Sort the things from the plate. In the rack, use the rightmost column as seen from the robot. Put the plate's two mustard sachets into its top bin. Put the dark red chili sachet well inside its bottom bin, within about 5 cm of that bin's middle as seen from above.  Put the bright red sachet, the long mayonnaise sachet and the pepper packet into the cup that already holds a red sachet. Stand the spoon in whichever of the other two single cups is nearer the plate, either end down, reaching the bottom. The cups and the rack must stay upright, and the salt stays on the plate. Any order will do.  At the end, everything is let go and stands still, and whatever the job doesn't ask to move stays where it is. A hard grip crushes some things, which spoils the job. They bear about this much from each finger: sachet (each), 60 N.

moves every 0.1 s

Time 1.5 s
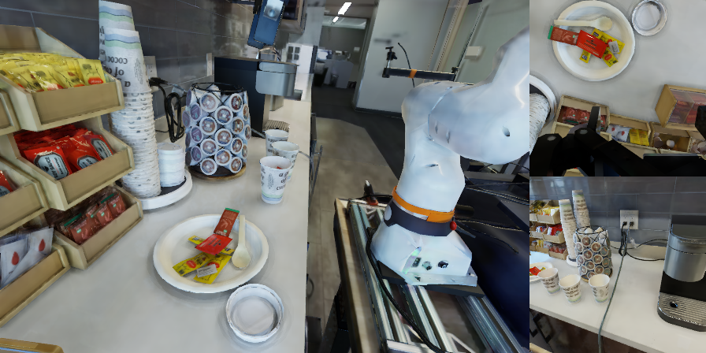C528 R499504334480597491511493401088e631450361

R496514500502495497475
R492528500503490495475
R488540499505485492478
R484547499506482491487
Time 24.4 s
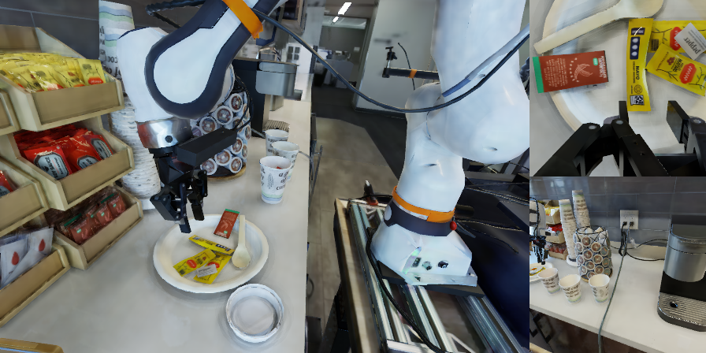C528 R473587353522597491461500408042e553451363

R503500500
R502500499
hold
R502510499
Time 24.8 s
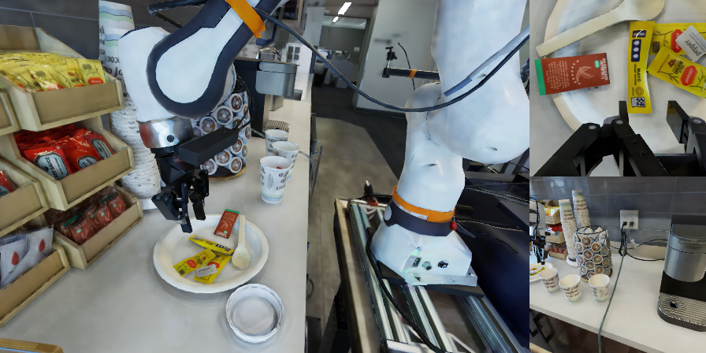C528 R474587353523597491461500408042e554451363

R504520498
R504527498
R501531498
R498530497
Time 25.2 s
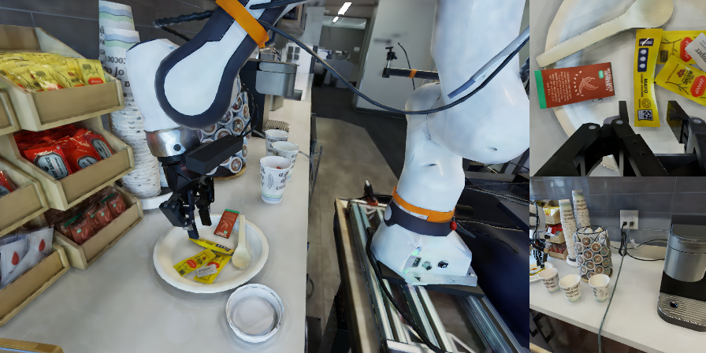C528 R477592353524597491461501408042e553451363

R495527497
R495521497
R496517497
R496513497
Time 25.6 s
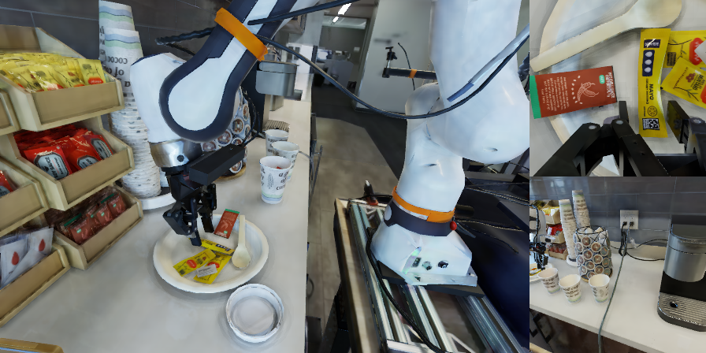C528 R478596354524597491461501408042e551452363

R495511497
R493509496
R493508496
R492508496499499502460
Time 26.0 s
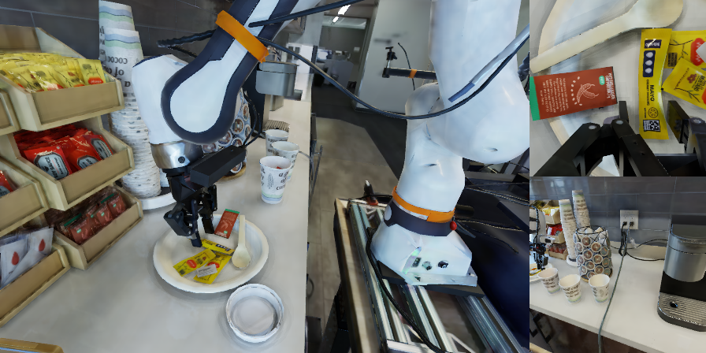C528 R478597353523597491461501408041e550453363

R494508497500499501460
R496507498500500501461
R496504499500500500471
R497503500500500500478
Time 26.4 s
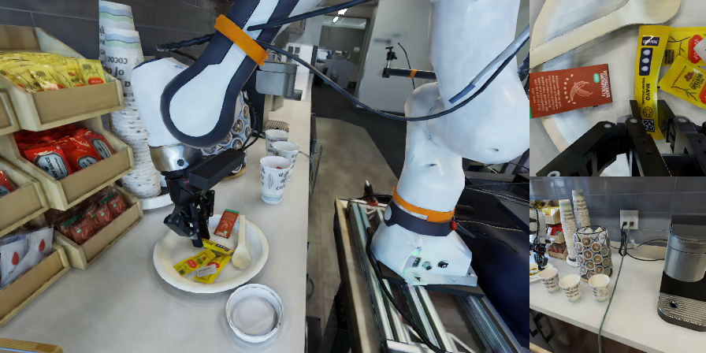C528 R477598353522597491461500408022e550453362

R498503500500500500479
R498503500500500500479
R498503500
R498503500
R499503500
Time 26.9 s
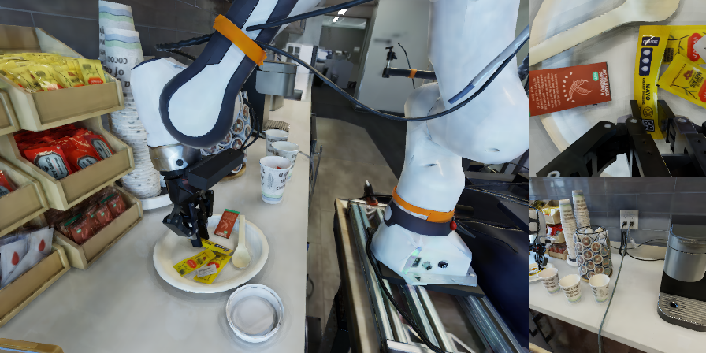C528 R476598353522597491461500408022e549453362

R500503500
R498496500
R496489500
R496471500
R498454500
R502455500
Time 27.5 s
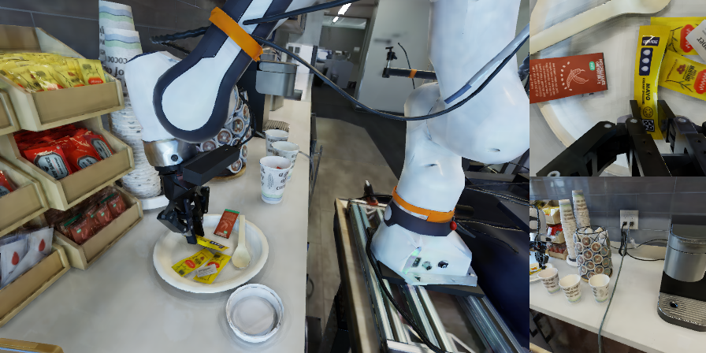C528 R474594353521597491461500408022e550453362

R506461500
R509472500
R511481501
R512485501
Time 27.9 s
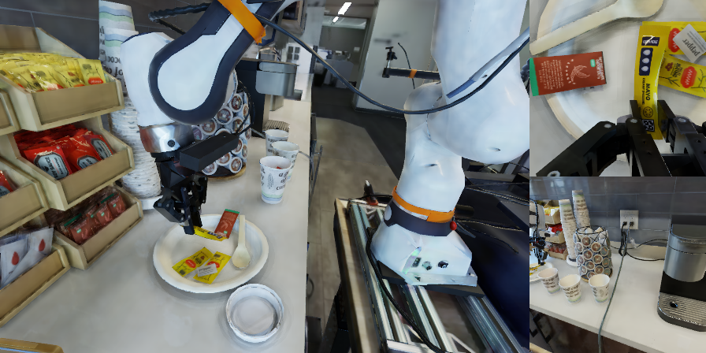C528 R473589352521597490461499408022e553451362

R510487501
R507490501
R505494500
R504498500
